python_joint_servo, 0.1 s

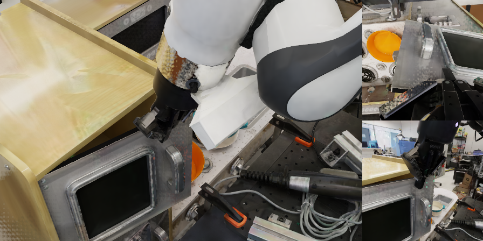R joints 32 -19 2 -158 -19 154 50, 375 233 485, 29 4 -95, 0 100 4, 1. Camera 34 556 991, 48 -51 -71, -73 -68 0
arm.servo_j([0.550, -0.329, 0.033, -2.762, -0.331, 2.683, 0.870])
arm.gripper.move(0.001)

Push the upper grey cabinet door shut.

arm.servo_j([0.465, -0.252, 0.064, -2.718, -0.469, 2.760, 0.919])
